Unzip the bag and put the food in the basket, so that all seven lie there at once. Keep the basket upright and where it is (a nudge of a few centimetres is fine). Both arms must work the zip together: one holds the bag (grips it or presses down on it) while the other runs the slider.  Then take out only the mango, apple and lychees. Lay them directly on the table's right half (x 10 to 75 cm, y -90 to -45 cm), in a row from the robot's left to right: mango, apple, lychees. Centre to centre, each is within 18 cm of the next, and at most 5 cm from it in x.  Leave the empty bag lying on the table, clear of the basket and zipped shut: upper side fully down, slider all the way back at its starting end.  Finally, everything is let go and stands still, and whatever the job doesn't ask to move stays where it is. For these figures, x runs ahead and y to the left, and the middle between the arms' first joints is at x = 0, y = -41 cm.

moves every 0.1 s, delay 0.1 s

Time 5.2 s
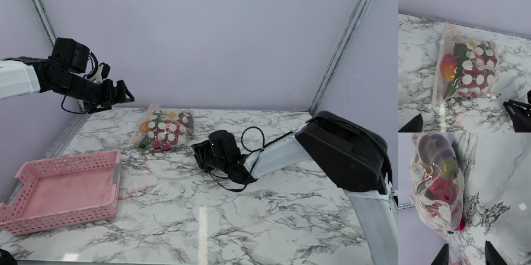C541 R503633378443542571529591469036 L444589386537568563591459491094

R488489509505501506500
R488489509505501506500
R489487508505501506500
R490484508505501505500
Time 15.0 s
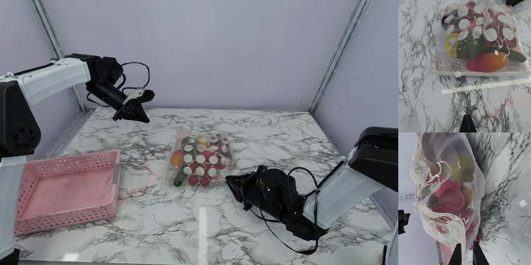C541 R531632345440536572525593474012 L464605382570571502491512401000

L499501501
L499501501
L499501501
L499501501
L499501501
R500500501500500500525 L503509510503496499500
R500500501500500500525 L507516519506492499500
R508496491500500500521 L512521520505493499500
R517495480 L517516519506494499500
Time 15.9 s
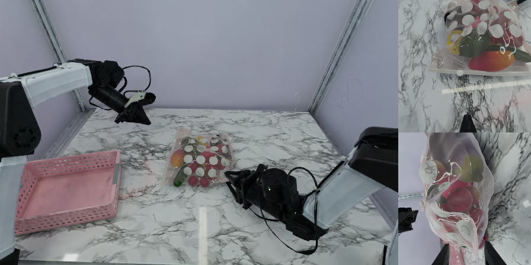C541 R531631346439533572523594475035 L465609384570571504494512401000

R521485476497497493500 L522509516506497499500
R522479474495495487500 L524516511503498500500
R516493481493495485500 L517516506
R514507483488492477500 L509513503
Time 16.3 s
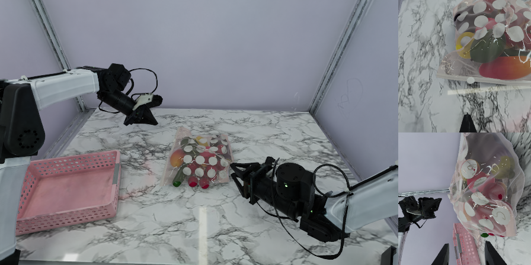C541 R534610342437521574515598485035 L471613388571569509496517402000

R511522486483490468500 L503507502
R510527488483490468500 L500503501
R506519493484488468465 L500503501
R502528497483487466465 L500503500
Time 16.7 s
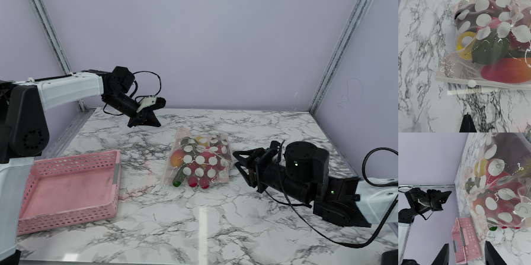C541 R533602342436531570528595484027 L472614389571569510497517402000

R495538506481485462482
R490541511481484461500
R488547513480483460500 L502499499
R489549512480483460500 L502498499
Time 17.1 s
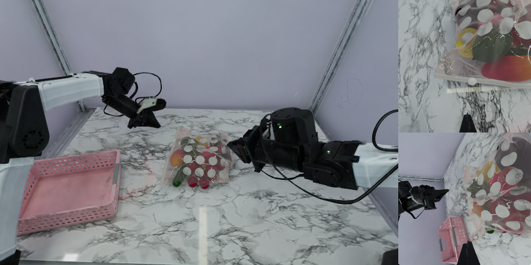C541 R526597351439550562553583485000 L471616389570571510498516401000

R491546511480482462500 L502497499
R493543510481483463500 L500497499
R494541510481483463500 L500497500
R495541509481483463500 L500497500
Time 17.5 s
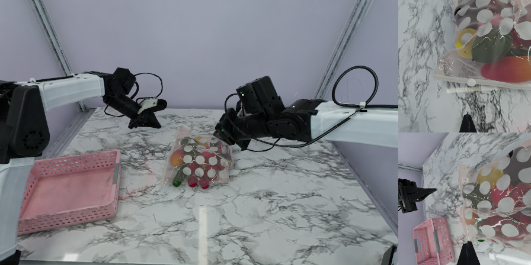C541 R518596361445565553572569489000 L472616389570571510498516401000

R498543507480484462500 L500496500
R502545505479484462500 L500496500
R508555498480488467500 L500496500
R514563493481492473500 L500496500
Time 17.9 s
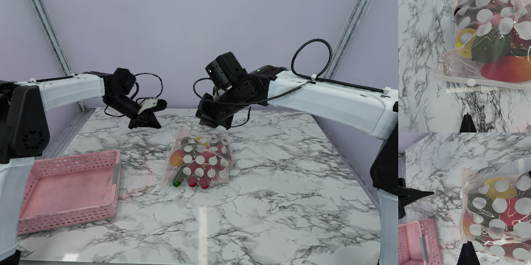C541 R507595371454577544586551499000 L472616389570571510498516401000

R520572487482496478500 L500496500
R517570490485498482500 L500496500
R517565490486500485500 L500496500
R519564488486500485500 L500497500
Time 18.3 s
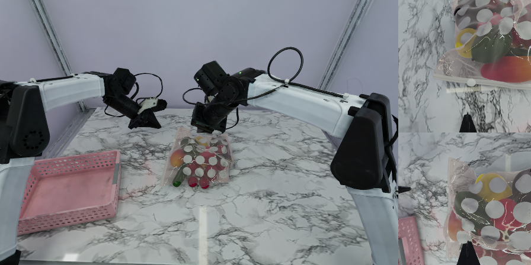C541 R506607372463586536592539501000 L472616389570571510498516401000

R522563484485501485500 L500497500
R525563481484501484500 L500497500
R527562479483501483500 L500497500
R525555480484501485500 L500497500
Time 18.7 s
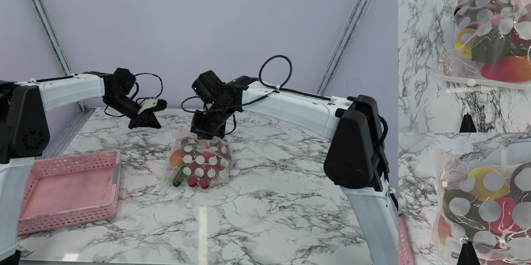C541 R507613372466588533593536500000 L472616389570571510498516401000

R526552479484501485500 L500497500
R527550478484501484500 L500498500
R528551477484501484500
R529552476483501484500
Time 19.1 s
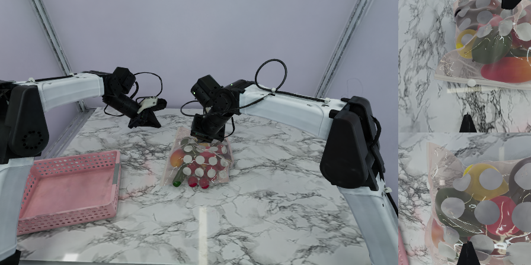C541 R507616371468589531594535499000 L472615389570571510498517401000

R529551476483501484500
R529550475483500484500
R529551474483501484500
R529551475483501484500
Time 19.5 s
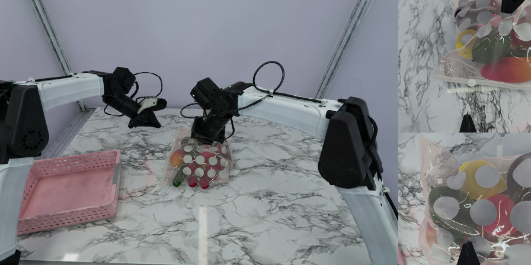C541 R508618371469590530594533498000 L472615389570571510498517401000

R529550474483501484500
R529550474483501484500
R529550474483500484500
R529550474483501484500
R529550474483501484500
R527548474483500485500
R524544473484500486500
R521540471484499487500
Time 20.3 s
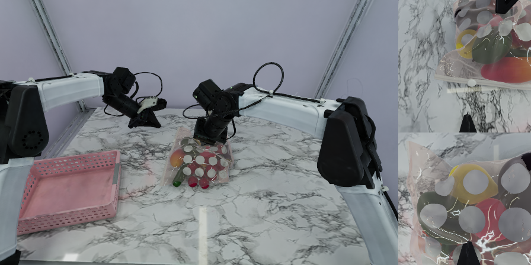C541 R510620373471591530595531496000 L472615389570571510498517401000

R521540471484499487500
R521540471484499487500 L505511501
R521540471484499487500 L511522502500501500500
R522540471484499487500 L510522501
R521540471484499487500 L513529500
R521540471484499487500 L513533501
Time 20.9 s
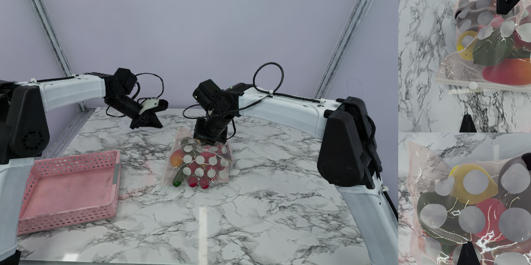C541 R510620373471591530595531496000 L474616389571570511497519402000

R521540471484499487500 L512535502
R521540471484499487500 L511536502497500501500
R521540471484499487500 L510538502496500502500
R522540471484499487500 L508538501496499502500
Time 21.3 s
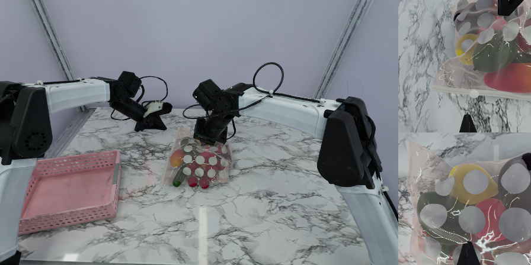C541 R510620373471591530595531496000 L477619389572569511496521402000

R522540471484499487500 L506535500496499502500
R521540471484499487500 L506532500496499502500
R521540471484499487500 L506531501496499502500
R522540471484499487500 L506532501496499503500
